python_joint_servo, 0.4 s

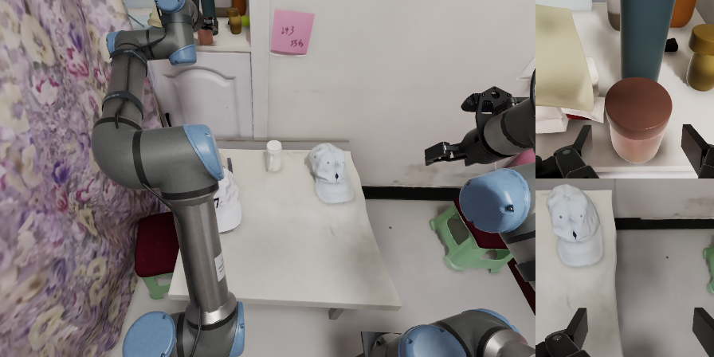R joints -72 -55 -112 -77 82 14, 374 -366 419, 47 -1 -88, 1 -100 2, 87. L joints -77 -127 -46 -43 80 7, 930 327 488, 82 0 -57, 0 -100 0, 76. Camera -95 45 896, 64 3 -77, 5 -100 0
right.servo_j([-1.265, -0.953, -1.948, -1.350, 1.426, 0.241])
right.gripper.move(0.087)
left.servo_j([-1.344, -2.211, -0.803, -0.747, 1.388, 0.114])
left.gripper.move(0.076)

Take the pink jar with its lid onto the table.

left.servo_j([-1.354, -2.295, -0.718, -0.749, 1.396, 0.108])
left.gripper.move(0.077)
